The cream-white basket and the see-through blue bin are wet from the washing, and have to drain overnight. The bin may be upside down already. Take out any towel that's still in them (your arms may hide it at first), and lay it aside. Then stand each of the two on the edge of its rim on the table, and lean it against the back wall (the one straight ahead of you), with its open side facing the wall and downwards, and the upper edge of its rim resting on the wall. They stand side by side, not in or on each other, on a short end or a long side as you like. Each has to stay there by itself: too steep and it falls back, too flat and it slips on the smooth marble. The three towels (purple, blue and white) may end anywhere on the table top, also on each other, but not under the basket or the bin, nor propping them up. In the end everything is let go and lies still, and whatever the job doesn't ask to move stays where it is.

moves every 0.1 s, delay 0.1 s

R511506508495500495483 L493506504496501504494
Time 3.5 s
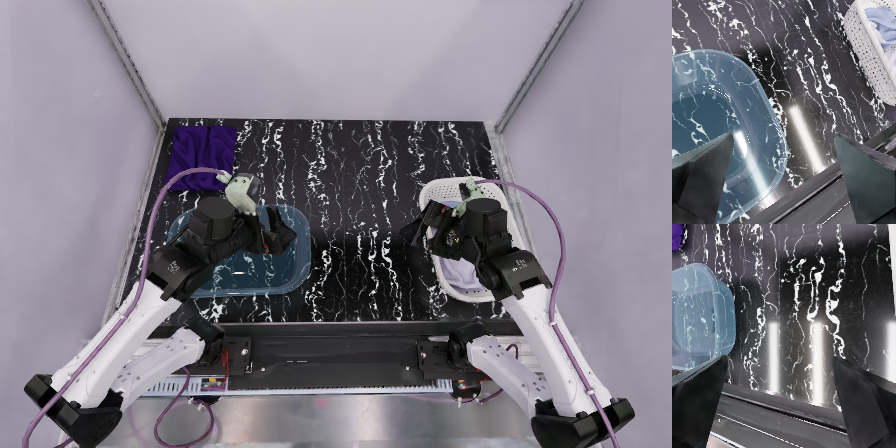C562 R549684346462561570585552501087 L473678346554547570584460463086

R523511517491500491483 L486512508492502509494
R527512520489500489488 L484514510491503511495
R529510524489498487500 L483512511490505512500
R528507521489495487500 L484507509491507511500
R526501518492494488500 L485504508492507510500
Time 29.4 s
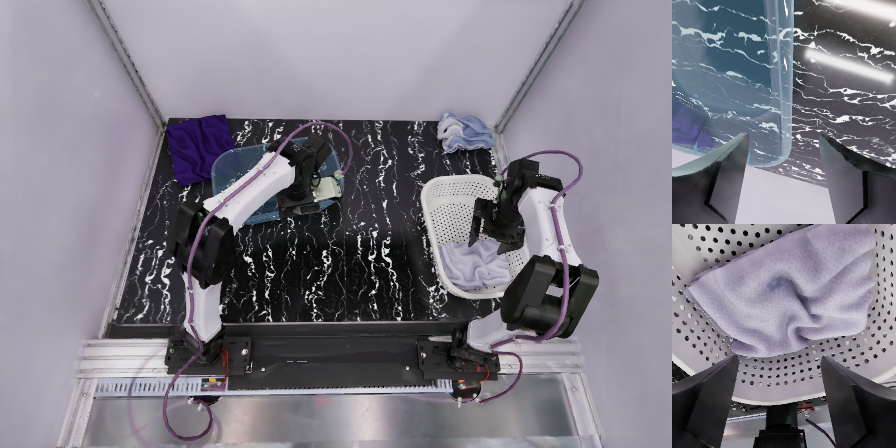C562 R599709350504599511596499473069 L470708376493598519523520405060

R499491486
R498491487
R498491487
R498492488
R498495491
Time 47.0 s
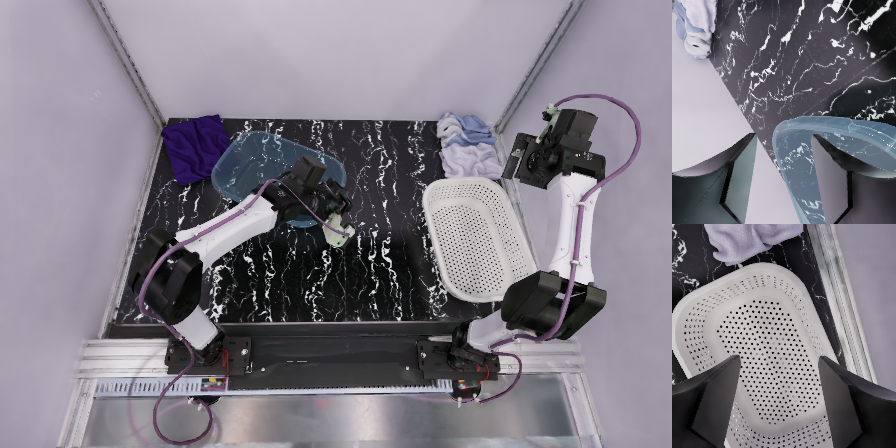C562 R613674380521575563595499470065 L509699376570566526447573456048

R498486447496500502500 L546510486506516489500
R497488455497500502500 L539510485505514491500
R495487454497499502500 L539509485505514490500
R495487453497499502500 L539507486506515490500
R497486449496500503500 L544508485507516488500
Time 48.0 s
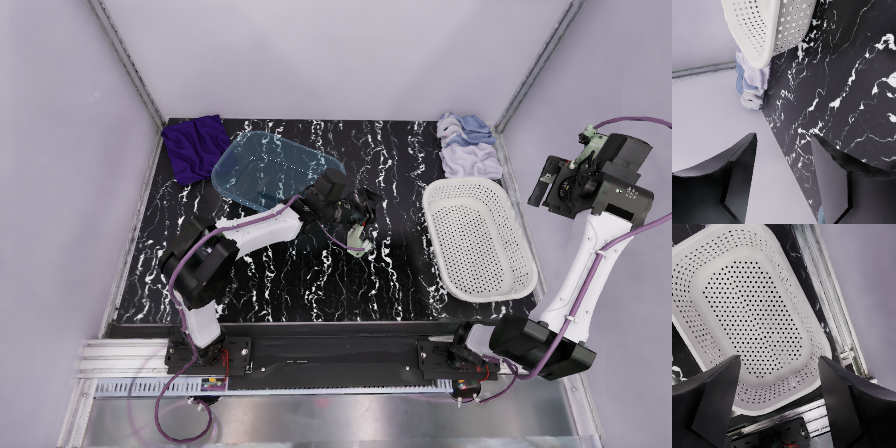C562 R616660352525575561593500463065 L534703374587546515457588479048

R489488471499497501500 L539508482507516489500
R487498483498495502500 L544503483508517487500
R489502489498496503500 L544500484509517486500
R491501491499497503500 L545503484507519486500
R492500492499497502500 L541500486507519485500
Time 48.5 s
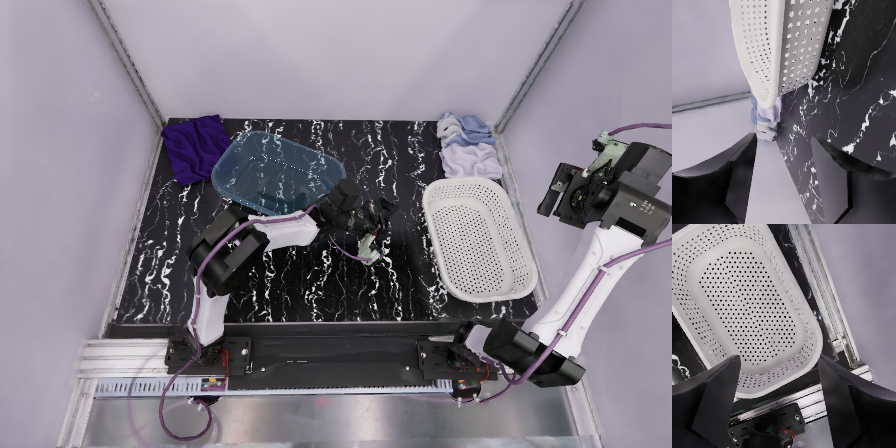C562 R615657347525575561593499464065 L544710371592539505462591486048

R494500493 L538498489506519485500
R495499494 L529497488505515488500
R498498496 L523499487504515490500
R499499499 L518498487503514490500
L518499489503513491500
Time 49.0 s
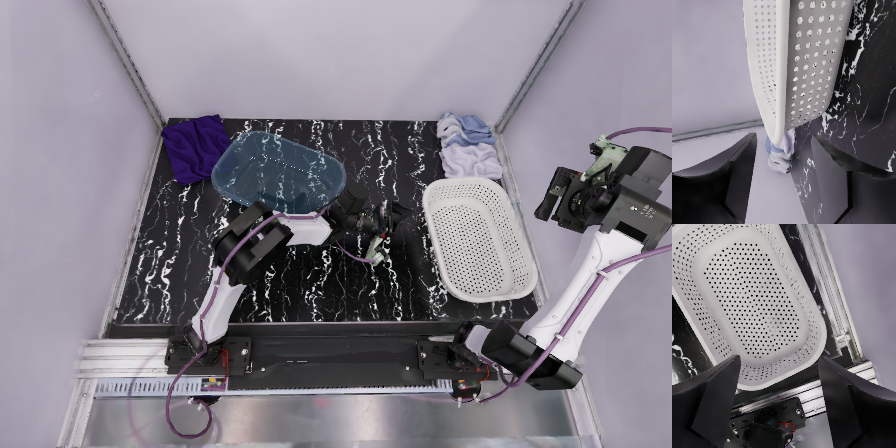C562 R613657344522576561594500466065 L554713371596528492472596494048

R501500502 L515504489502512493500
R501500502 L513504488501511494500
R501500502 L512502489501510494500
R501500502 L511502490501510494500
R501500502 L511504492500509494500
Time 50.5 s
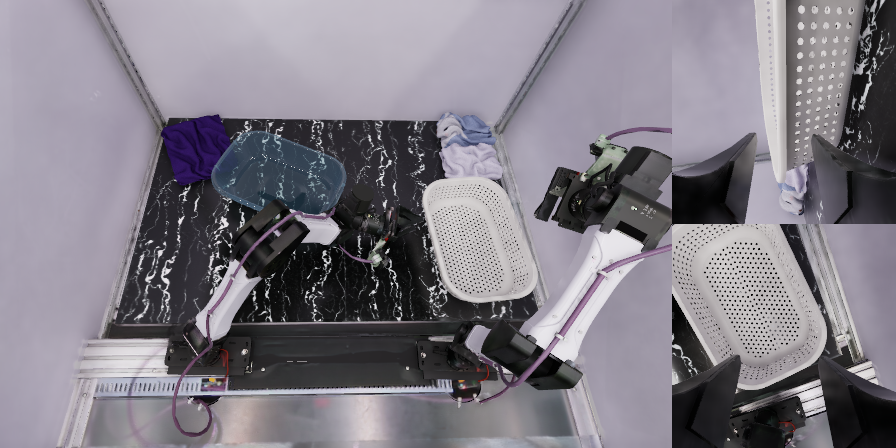C562 R614657345522576561594500466065 L560717368596519478480598498048

hold
hold
hold
L508499503500498500500
L516499506500497500500
L523500507500497500500
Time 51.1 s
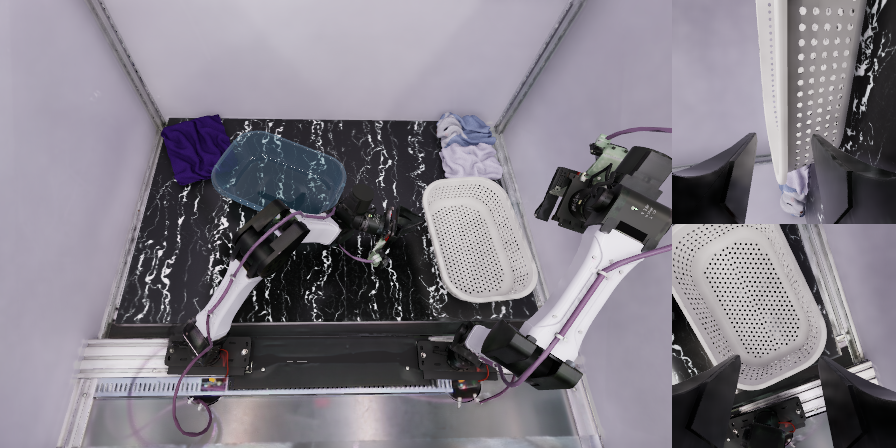C562 R614657345522576561594500466065 L561716368596518477481598498048

L522504507499496502500
L520509502498497503500
L513511499497497504500
L510512500497497504500
L509512501497497504500
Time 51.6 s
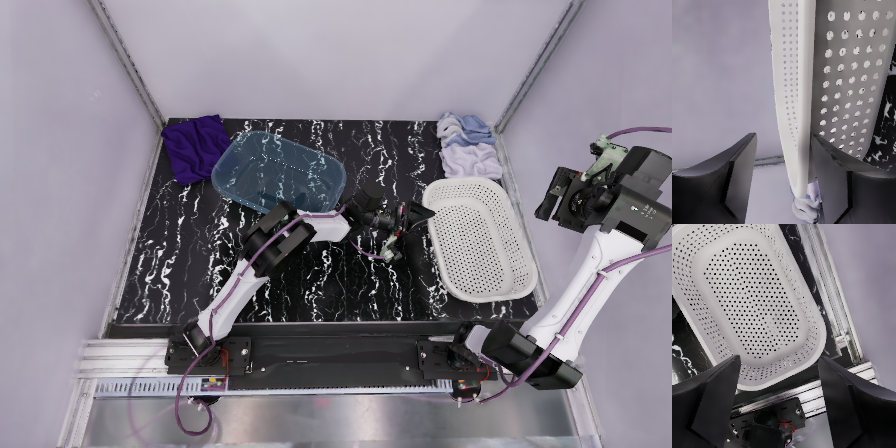C562 R614657345522576561594500466065 L568714371596516479484599500048

L510511502497497504500
L512510501497497504500
L512511500497498504500
L511511499497498504500
L507511499497498504500
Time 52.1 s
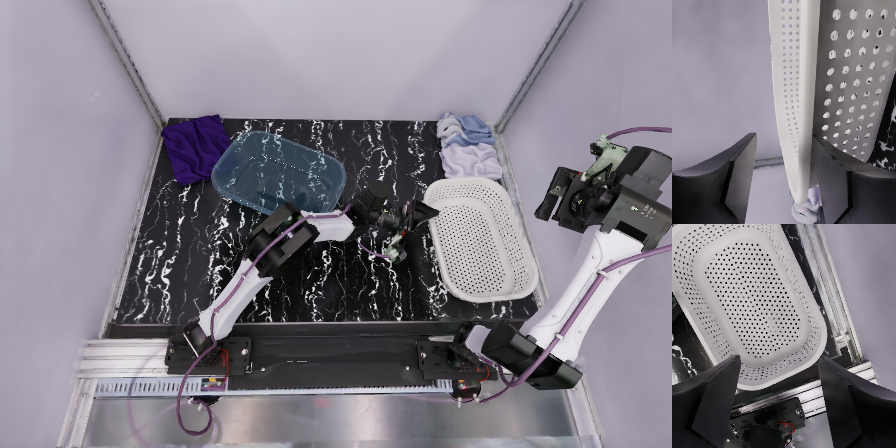C562 R614657345522576561594500466065 L572714372596516479484599500048

L504511499497497504500
L502510499497497504500
L502510499498497504500
L502510499498498504500
L502509498498498503500
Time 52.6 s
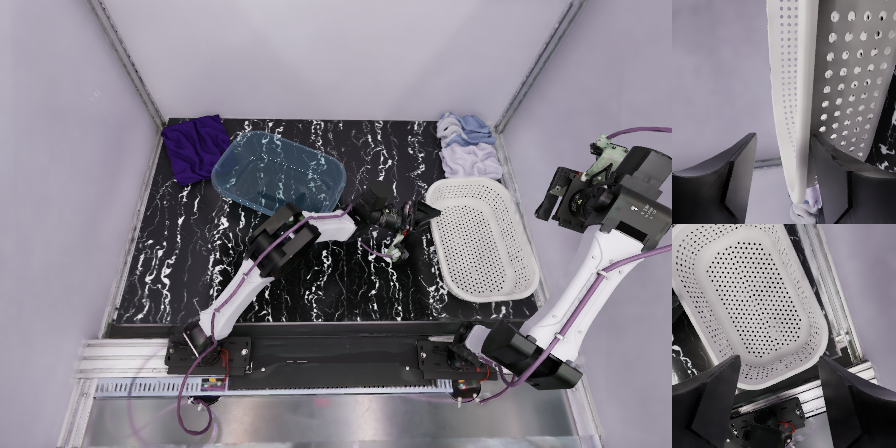C562 R614657345522576561594500466065 L572714372596517479483599499048

L502508498498498503500
L502506499
L501505500
L499503501
L499501501
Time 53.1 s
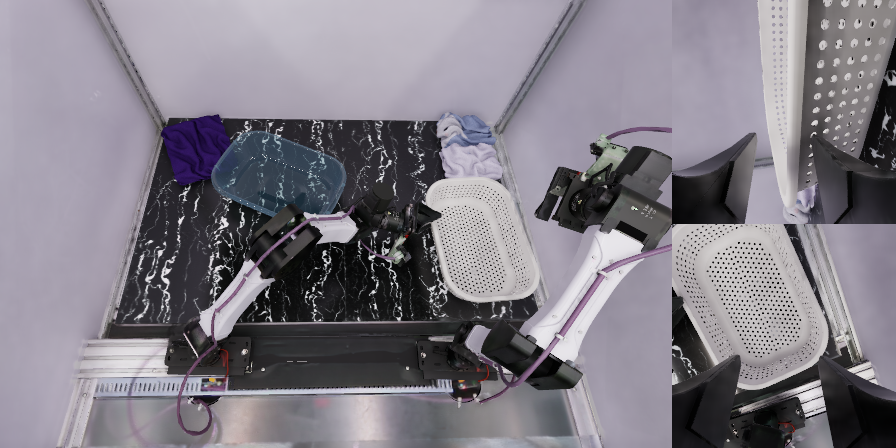C562 R614657345522576561594500466065 L573717371596519481480598497048

hold
L499499501500500499460
L499499501501500499460
L499499500501500499464
L500498500501501499492
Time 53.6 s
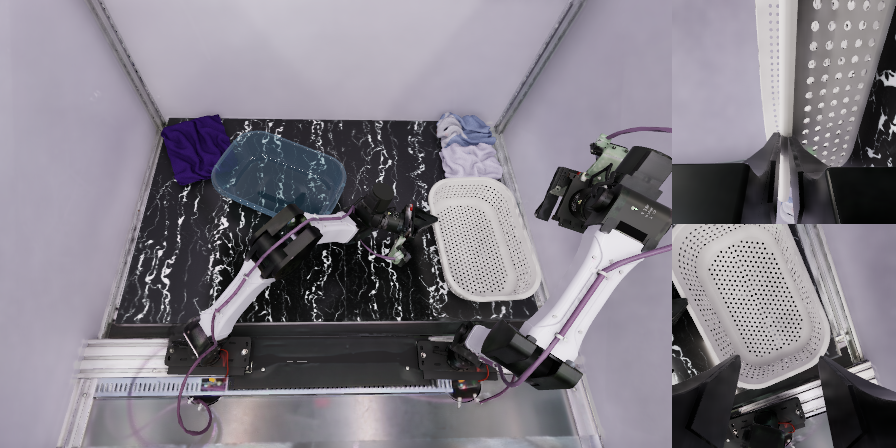C562 R614657345522576561594500466065 L573717371596519481480598496008

L500498500501501499493
L499499500501501500493
hold
hold
hold
hold
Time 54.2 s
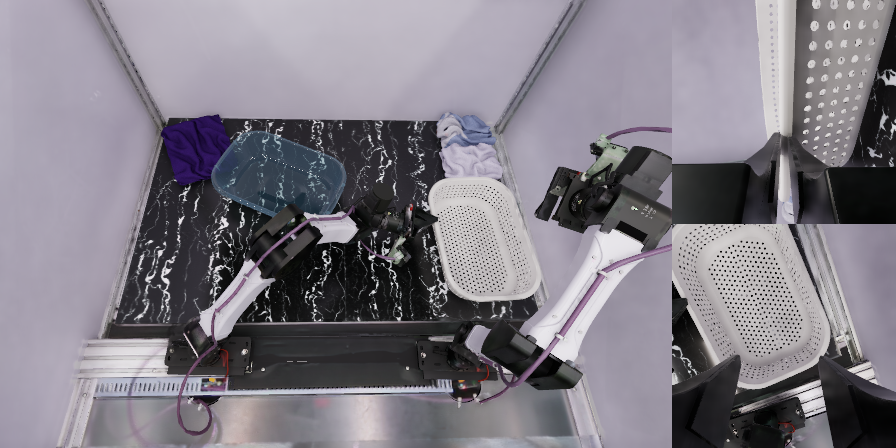C562 R614657345522576561594500466065 L573717371596519481480598497008

hold
hold
hold
hold
hold
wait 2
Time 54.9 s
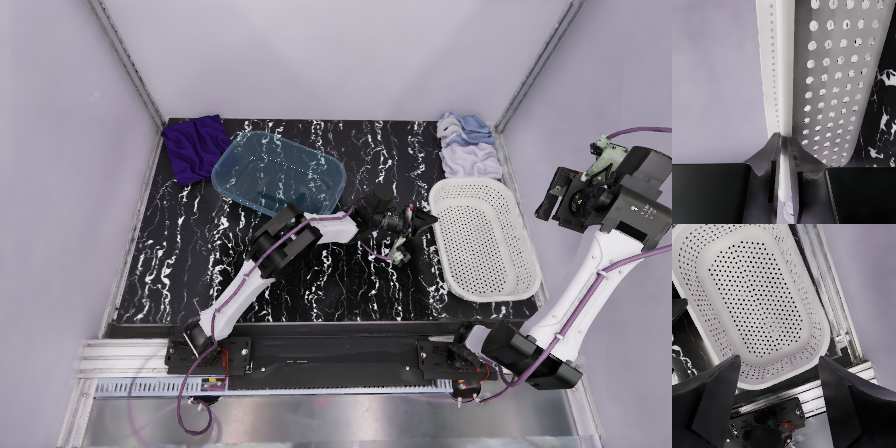C562 R614657345522576561594500466065 L573717371596519480480598498008

hold
hold
R500500500500500500460 L498485502497499500493
R500500500500500500460 L495471504496498500493
R500500500500500500460 L492457506494497500493
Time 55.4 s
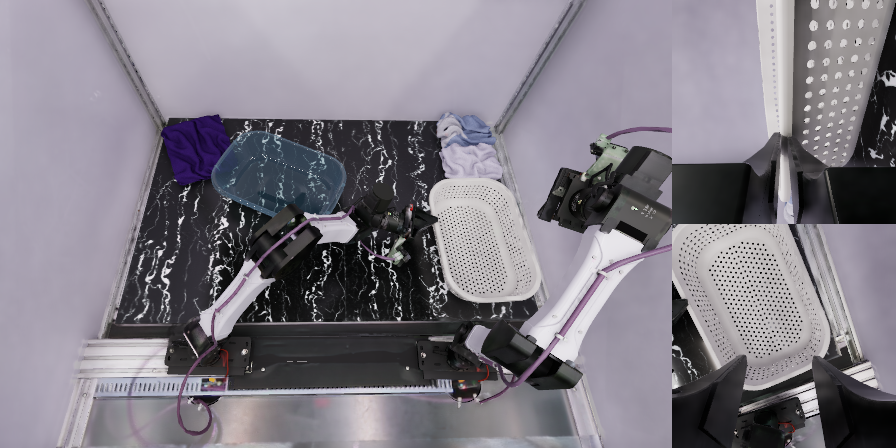C562 R614657345522576561594500466027 L573716371596519480480598498008

R500500500500500500472 L492457505494497500493
R500500500500500500477 L483452511493495499493
R500500500500500500491 L474451518492494498493
L465451524490492498493
L456456527489491498494
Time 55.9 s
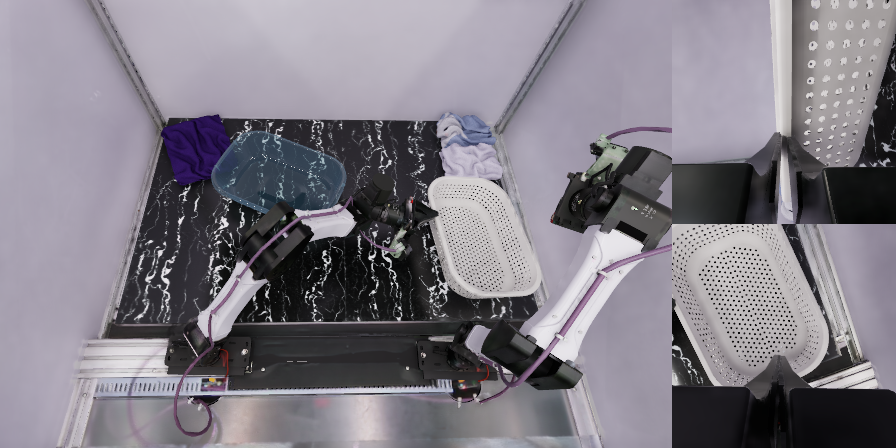C562 R614657345522576561594500466000 L569706373596520481478597488006

L452464526488490498494
L452470523488491498495
L466473514492494497495
L466473514492494497495
L464472514491494496495
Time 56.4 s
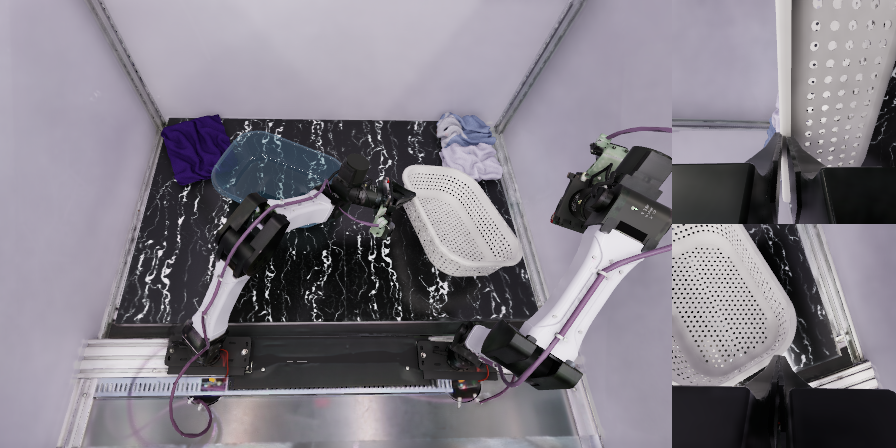C562 R614657345522576561594500466000 L554701382597520488478593470006

L457471516489493496495
L463472515492494496495
L462472517491493496495
L462472516490493496495
L460471514488493495495
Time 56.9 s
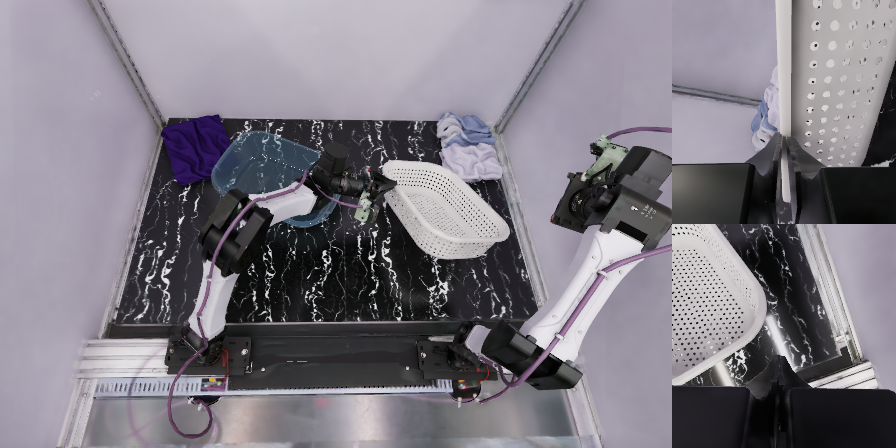C562 R614657345522576561594500466000 L542697388598518493481587455006

L456471518486492495495
L454470520485491495495
L461472516487492495495
L468472515484492495495
L474473514482492494495
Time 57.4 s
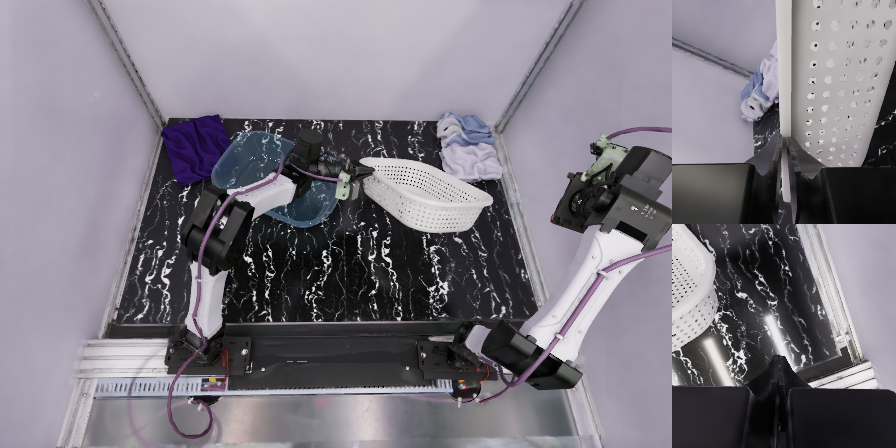C562 R614657345522576561594500466000 L528694396599516500488577438006

L483474515479492493495
L488474519477490493495
L493475522476489492495
L496477526477488492495
R492510509502498500500 L497483527479488492495
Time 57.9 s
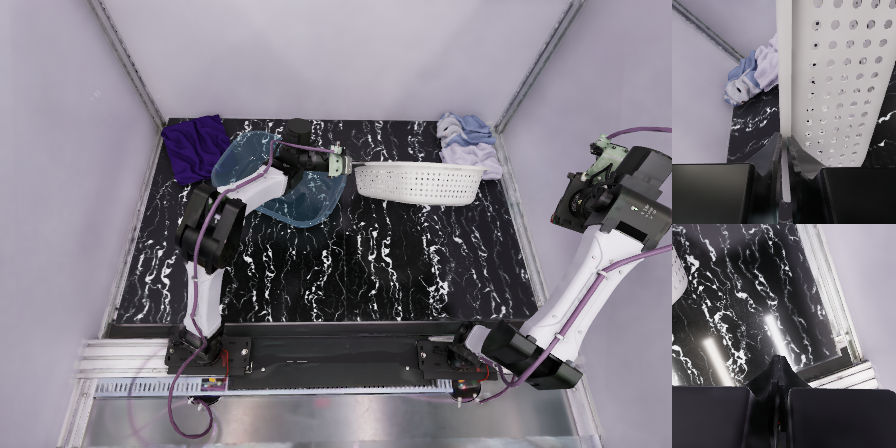C562 R614657345522576561594500466000 L524689400599512504497557418006

R484519517504496500500 L496489528482488493495
R477529524505494500500 L495489528484488493495
R481524520505496500500 L495485525491490494495
R484521522506497500500 L495481525493490493495
R485521525508498499500 L495480525493490493495
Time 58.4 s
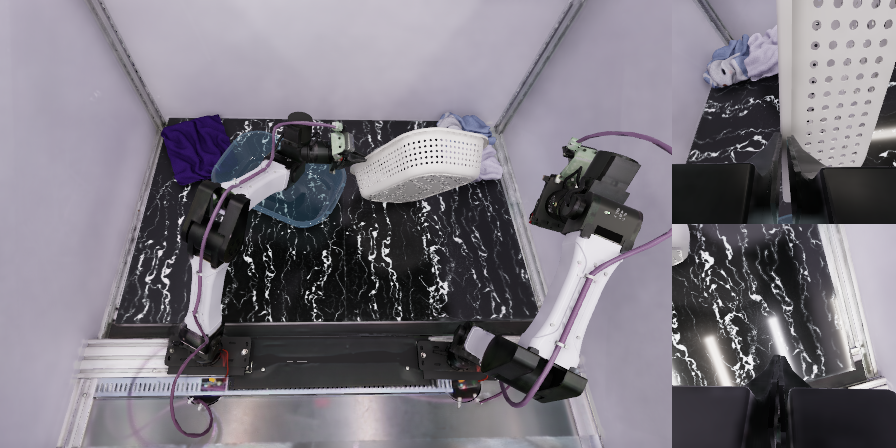C562 R607665350517574565596501474000 L524690404599511509505532406006

R479528528508496500500 L495482527491489492495
R484523523506497500500 L495483525494490493495
R485521524507498500500 L495484526494489493495
R485521526508498499500 L495483526494489492495
R478529528508496500500 L495481528492489491495
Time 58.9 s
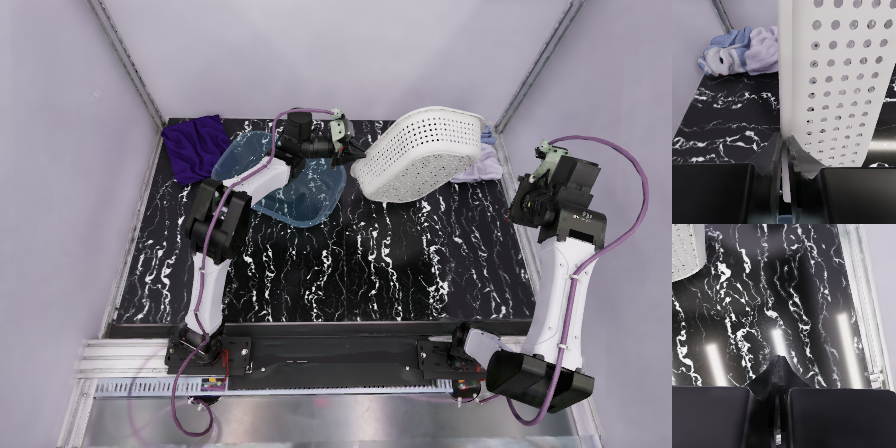C562 R600673358512570570598502480000 L524690408599510514512516402006

R483523522507497500500 L495482526495490492495
R485520524508497500500 L494483526495490492495
R484519526509497499500 L494483526494490492495
R478526528509496499500 L495483528492489491495
R482523522507497500500 L495483526495490492495
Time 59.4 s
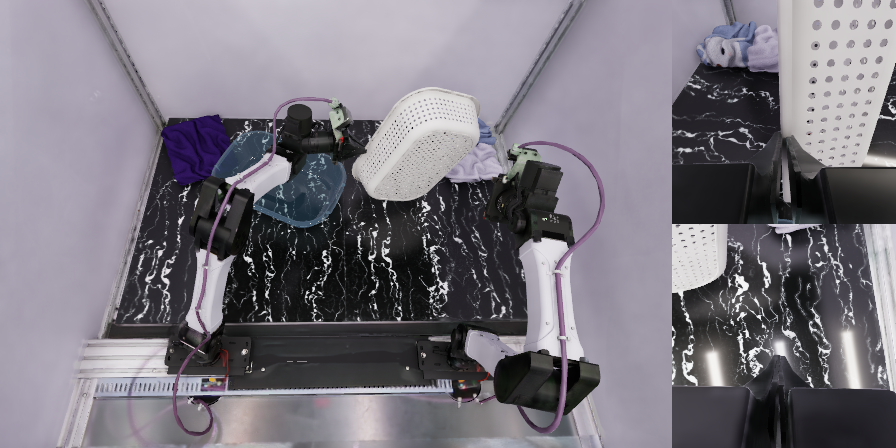C562 R591684367506565576599503489000 L524690413598508519519498402006

R484523524507497500500 L494484526495490492495
R484523527508497500500 L494485526494490491495
R478531530507495500500 L494486528493489490495
R482528522505496500500 L494486525496490491495
R483525523506497500500 L494487526495489491495
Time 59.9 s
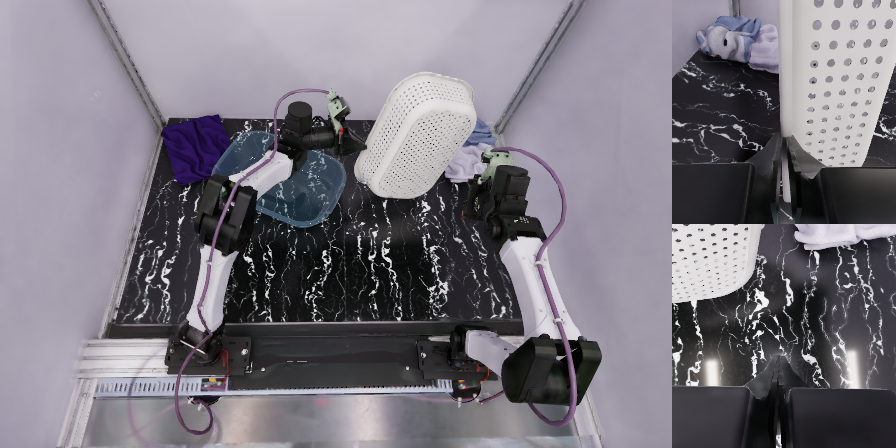C562 R583694376500561579600503497000 L525691417597507524525481405006

R482523525508497500500 L494489527494489491495
R477529529509495500500 L495490529493489490495
R481527522506496500500 L494489526496490491495
R482526522507497500500 L492491526496490490495
R481522524509496500500 L492493527495490490495
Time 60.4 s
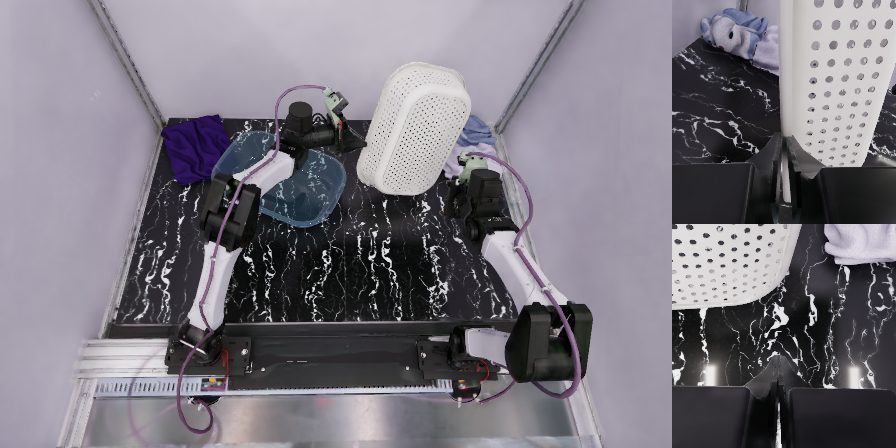C562 R577703383496557582600502503000 L525693421596506528528466410006

R476527527509495500500 L493496529493489489495
R481525520506496501500 L494493526496490491495
R481523520507496500500 L493495526496490491495
R481520522509496500500 L493497527495490490495
R476526526509494500500 L494500530494489489495
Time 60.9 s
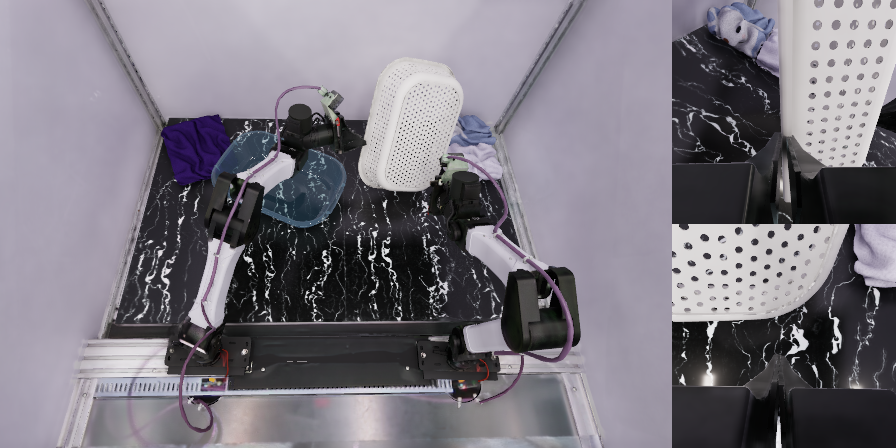C562 R569712393490550586599502510000 L525697426594504532530450419006

R481525518506495500500 L493498527496489491495
R481523519507495500500 L492498529498490492495
R479518521509494500500 L492499531500491493495
R474521526509493500500 L492502534501491493495
R474520528508493499500 L491504534502491495495
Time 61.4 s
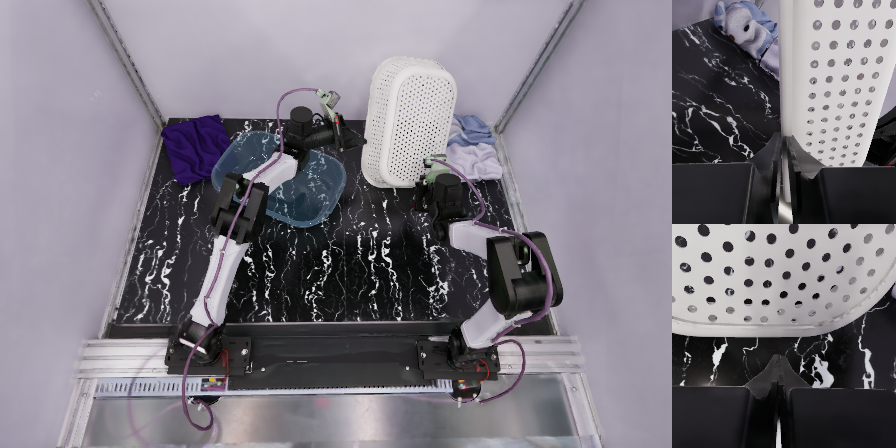C562 R562722400485546588599502515000 L526701431593502536530439426006

R477507531509494499500 L490503532503492496495
R480493533511495500500 L490503531505492498495
R484488528510496500500 L490503526505492499495
R486491521508496500500 L490502521505493499495
R488496516505496500500 L490502517505493500495
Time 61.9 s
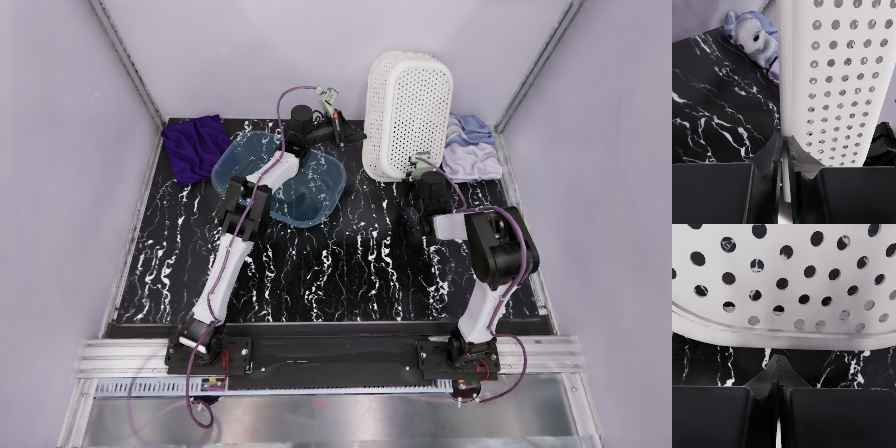C562 R556727410482541589598501520000 L526703437593499537528437428006

R488497513504497499500 L490501516505493500495
R489498512503497499500 L489501515505493500495
R489498510503497499500 L489501515505493500495
R490497510503497499500 L490501514505494500495
R491497510503497499500 L493501511505495500495
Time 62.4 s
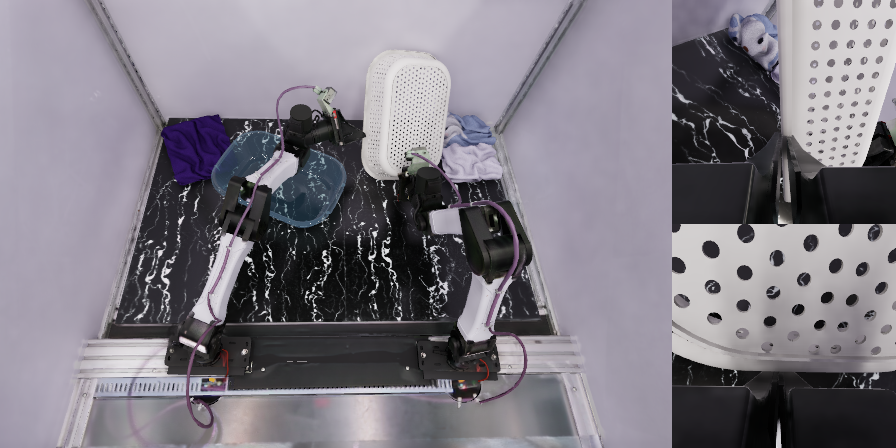C562 R553728414480539590598501521000 L525703439592499539529436429006

R491497509502497499500 L495501509505496500495
R492497507502497499500 L495501508504496501495
R493496505502497499500 L496502507502496501495
R493496503502497499500 L497502505500497501495
R494497502502498499500 L497503505
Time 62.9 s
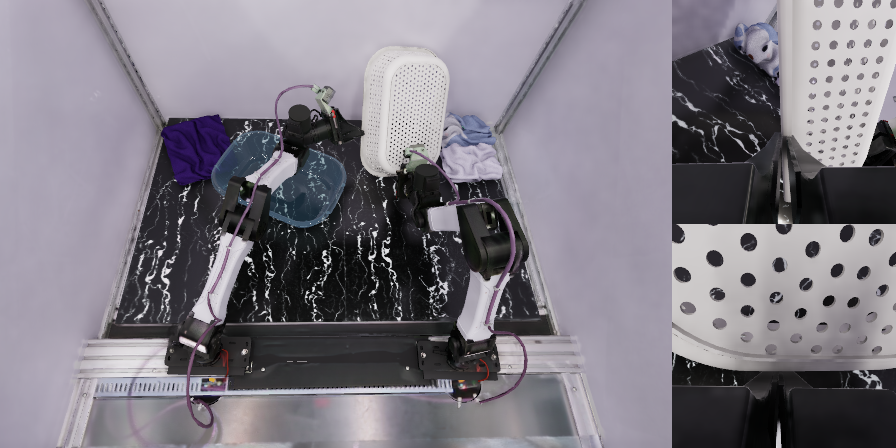C562 R552727417480538590598501521000 L524702440592497540531440426006

R494498501502498499500 L497503504
R494498501502498499500 L497503504
R495498501 L497504504498498500495
R497498501 L497503504
R499498501 L497503503
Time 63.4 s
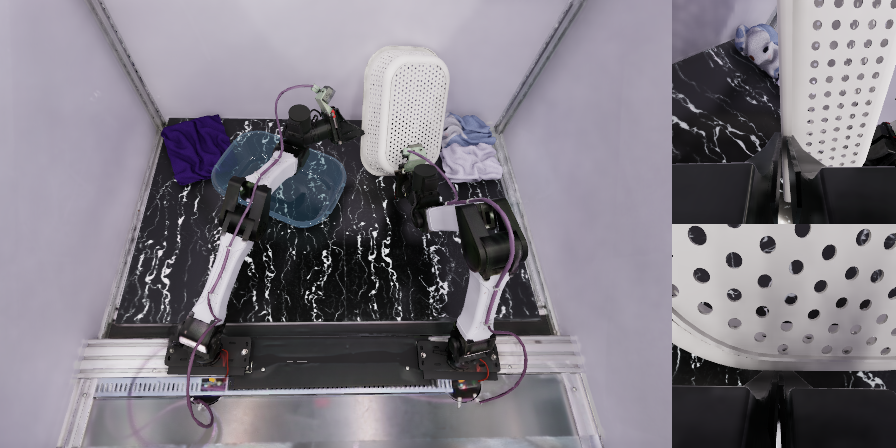C562 R551727417479538590597500523000 L524702440591497540531441425006

R499498501 L498503503
L498503503
R499498501 L498503502
L498503502
L498502501
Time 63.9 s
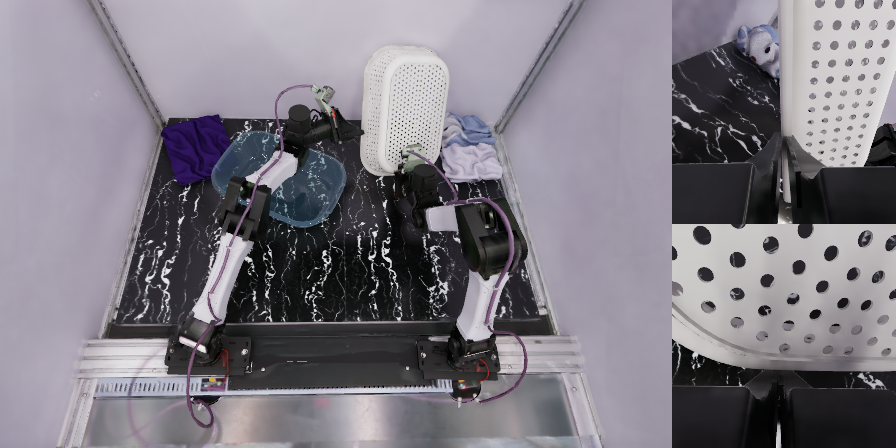C562 R551727417479537590597499523000 L524703441591497541531441426006

L498502501
L499502501
L499502501
L499502501
L499502500
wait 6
R501500502 L499501500499500500540
R501499504 L500501500499500500540
R501500505 L499503500499499502540
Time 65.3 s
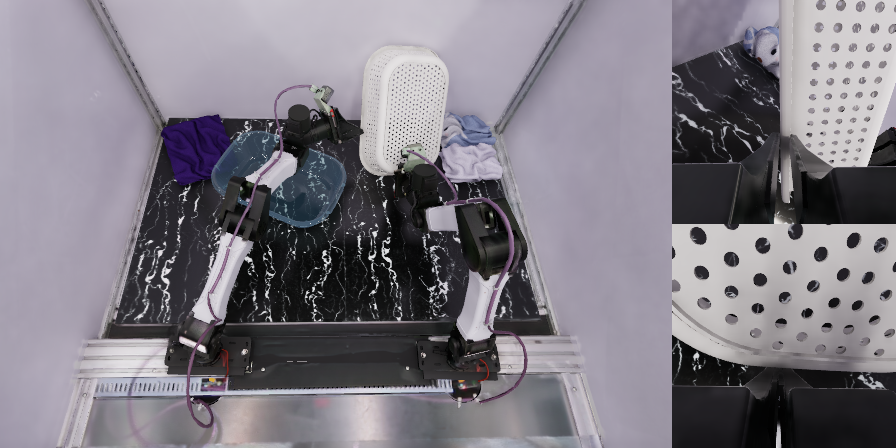C562 R551726418478536591597499523000 L522704443589498546536439429027

R501504504 L506501494501502503523
R502506503 L513499491501502504519
R503506503 L514497492502502505511
R503506503499501500500 L512495493503501506500
R503506504 L511493494504501506500
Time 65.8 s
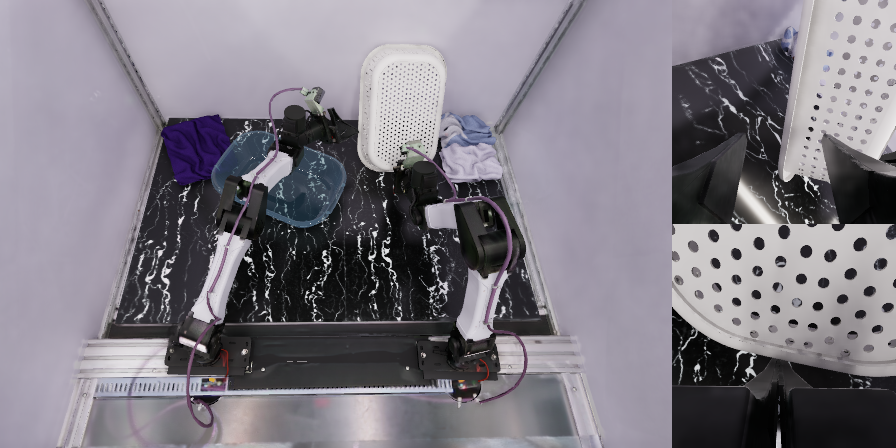C562 R550725420478535591597499523000 L516711449582507556547436439065

R503506504 L505486491505504504500
R504505505 L499479488507506502500
R503505504 L492472485507508500500
R503505504 L486460485508509499500
R503505509499501500500 L485436480507508496500
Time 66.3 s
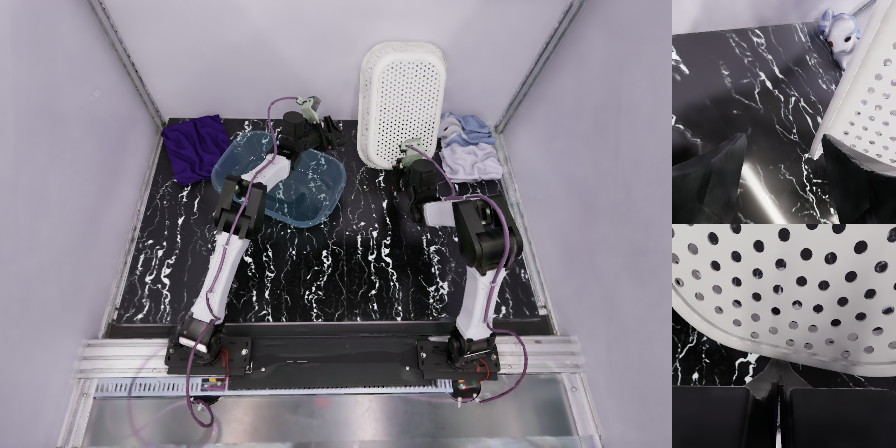C562 R550726422478534591597499523000 L510722450577518561556434449065

R504506507 L497431479509510495500
R504506511499501500500 L501428471504510494500
R505506506 L514434474506512494500
R505506511499501500500 L511438465499511493500
R506506514499502500500 L506436462495509492500
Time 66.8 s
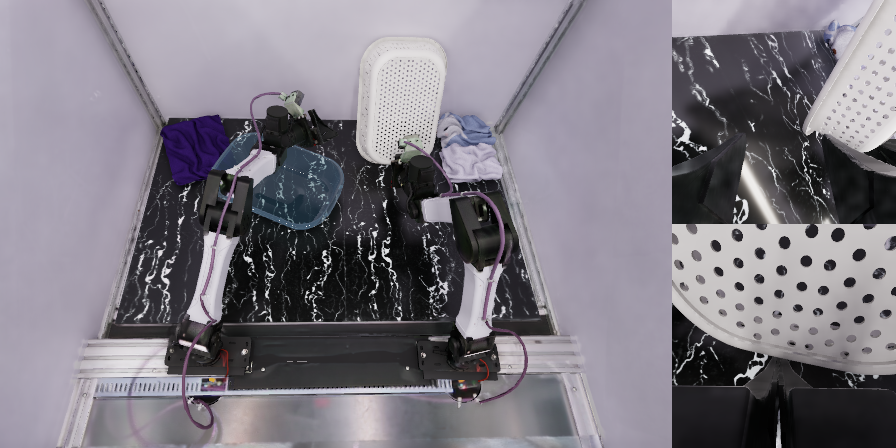C562 R549725426478532592597500523000 L500715448574520564558432455065

R507506517500502500500 L501436458491507491500
R508507512 L505436467497508492500
R509507509 L506436471499508492500
R509507508 L508444472498509492500
R508507506 L512456471498510493500
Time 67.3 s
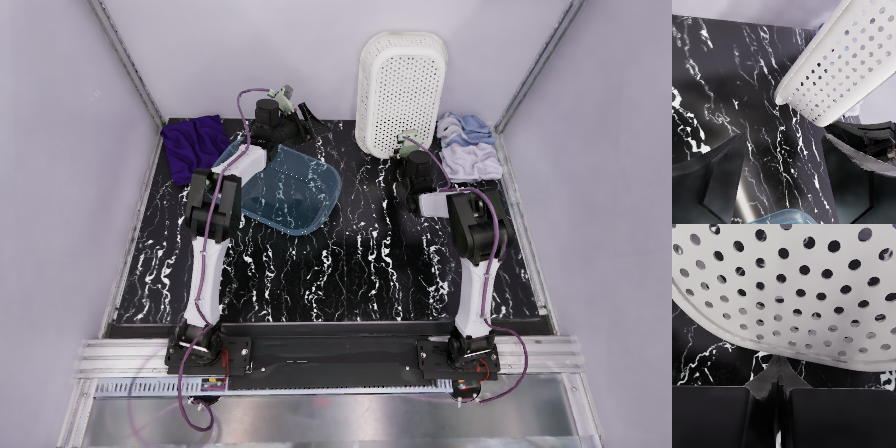C562 R548725432478530593597500523000 L495706442572526564556424468065

R509509505497502500500 L511456472499510493500
R509511503497502500500 L512453473501510493500
R509513503496502500500 L513451473502510494500
R509513503496502499500 L513448474503510494500
R509512503496502499500 L514448475504510494500
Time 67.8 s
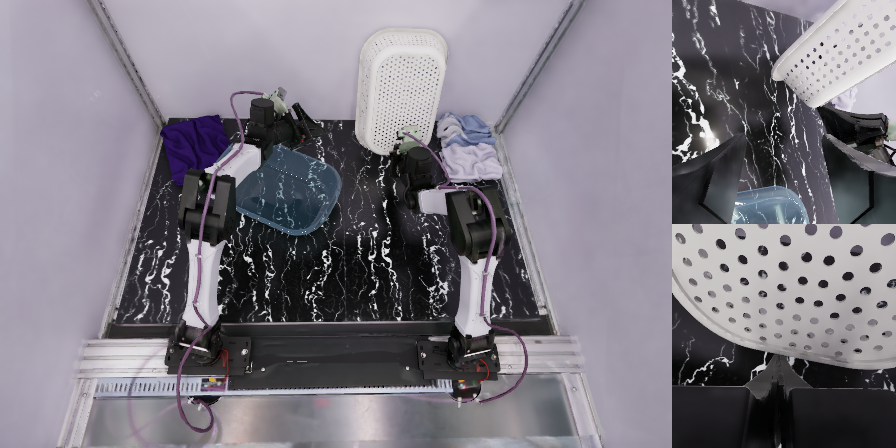C562 R548724435478528594597500523000 L492705438570532563555419480065

R509513502496502500500 L514450475504510493500
R509514501496502499500 L513453476503510493500
R510515501495502499500 L513455477504510494500
R510514500495502499500 L515456479505511494500
R510513499495502499500 L517456480507512494500
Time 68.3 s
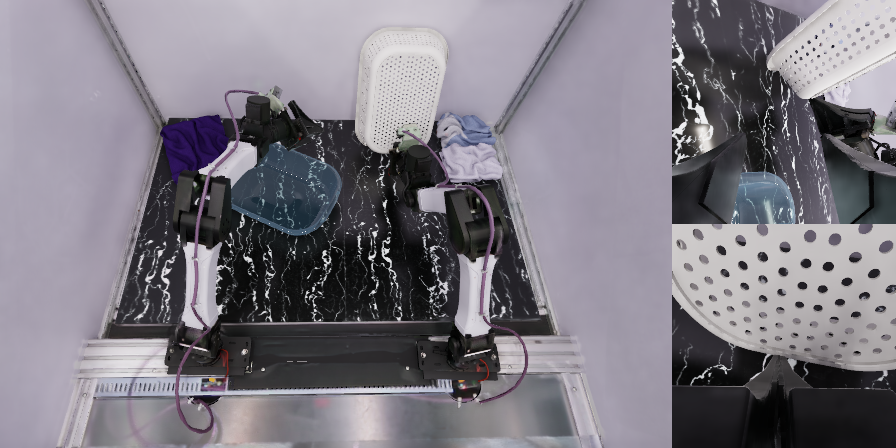C562 R548723437479526594597500522000 L489702436569535563554417486065

R510514497495502499500 L519457481508512494500
R510515496495501499500 L520457481509512495500
R510515496495501499500 L520456481509512495500
R510515496495501499500 L520456481509512495500
R509515496495501499500 L520458482509512495500
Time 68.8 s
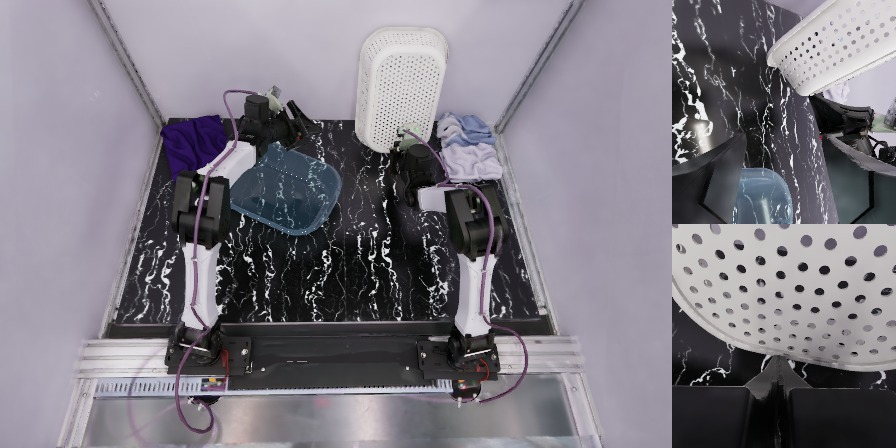C562 R549723437479526594598500522000 L489700435570534563553417485065

R505514495495501499500 L517468485507511495500
R501512495496500499500 L514483489505509497500
R499509495497500500500 L512497493502506498500
R498506496 L508504497501504499500
R498504497 L504505500
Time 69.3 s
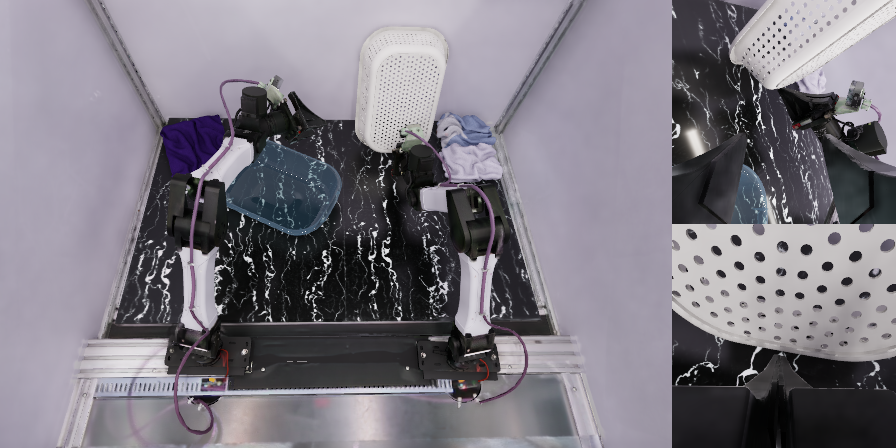C562 R551726437480529594598500521000 L493690431576527559548416476065

R498504497 L500506502
R499503497 L498508503
R499502498 L497509503
L497509503
L497509503
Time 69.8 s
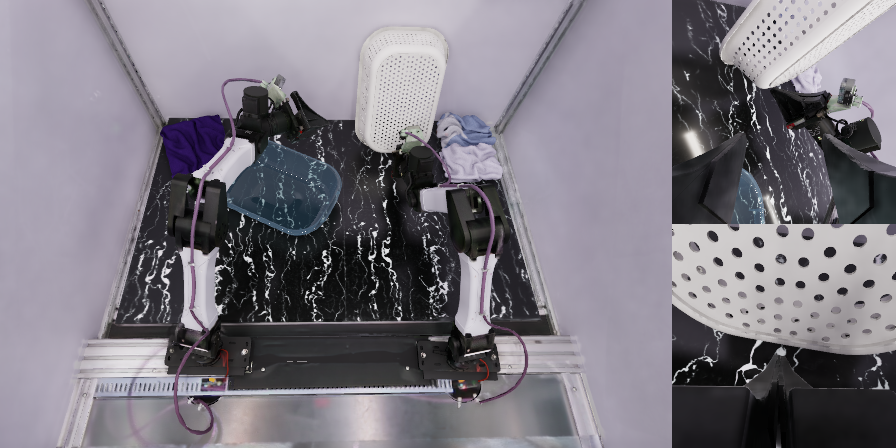C562 R551727436480531593598500521000 L494689431578525558547416473065

L498509502
L499509502
L499508502
L499506501
L499502501
hold
